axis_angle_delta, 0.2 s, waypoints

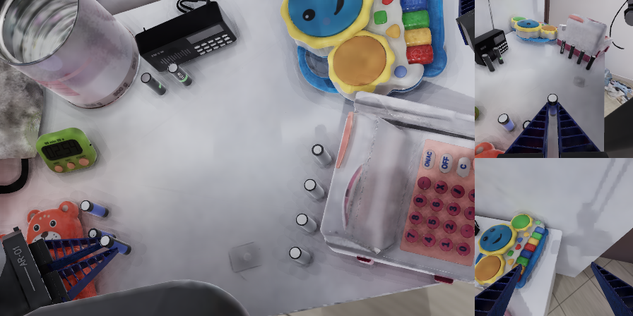R 436 -326 152, 78 20 -59, 25 -97 0, 103. L 272 171 72, 31 -87 -38, -92 -38 12, 13. Camera 93 -200 835, 30 24 -92, -16 -94 -30

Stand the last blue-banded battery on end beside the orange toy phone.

left position: -1.3 1.2 -2.0; rotation: 0.77 -0.40 -0.50 8.0; gripper: 0.0
